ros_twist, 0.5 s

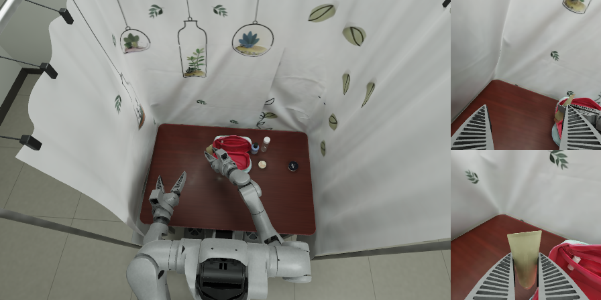R 546 100 138, 68 53 -51, 59 -81 -4, 38. L 359 261 238, 94 0 -35, 12 -94 31, 119. Camera -27 6 1365, 43 1 -90, 5 -100 2

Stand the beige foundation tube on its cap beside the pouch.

right_twist: {linear: {x: -0.004, y: 0.141, z: -0.024}, angular: {x: 0.00, y: 0.02, z: 0.11}}
right_gripper: {position: 0.032}
left_twist: {linear: {x: 0.000, y: 0.000, z: 0.000}, angular: {x: 0.00, y: 0.00, z: 0.00}}
left_gripper: {position: 0.119}
